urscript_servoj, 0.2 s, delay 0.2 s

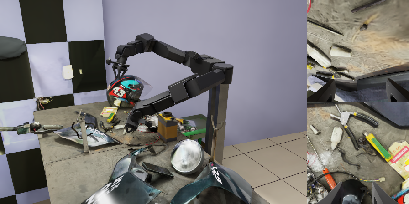R joints -113 13 105 -66 -114 -28 75, 590 -47 303, 25 10 -96, 37 -93 0, 31. L joints 92 -36 -122 59 -54 19 44, 598 212 75, 21 -53 -82, 46 80 -39, 53. Camera 988 1686 784, -32 -88 -34, -94 34 0
servoj([-1.9664, 0.2327, 1.8375, -1.1523, -1.9817, -0.4915, 1.3040]) # right
rq_move(177) # right
servoj([1.6136, -0.6209, -2.1271, 1.0246, -0.9464, 0.3360, 0.7737]) # left
rq_move(119) # left

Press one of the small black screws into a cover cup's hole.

servoj([1.6193, -0.5463, -2.0894, 0.9633, -1.3423, 0.6013, 0.8837]) # left
rq_move(118) # left
